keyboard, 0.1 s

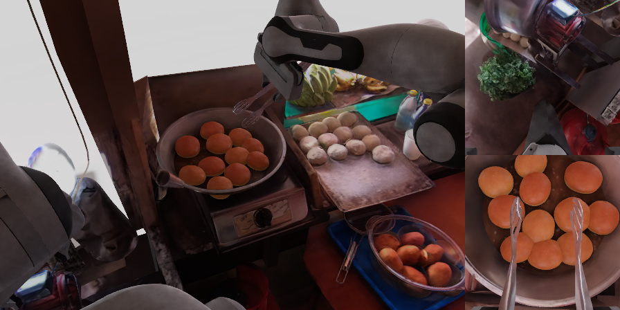R 107 617 937, -17 98 0, -42 -8 91, 54. L -307 576 342, 1 100 0, 50 0 87, 78. Camera 983, 0 67 74, 100 0 0

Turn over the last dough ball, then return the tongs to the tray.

R> d1 r1 w2 k1 j1 x1
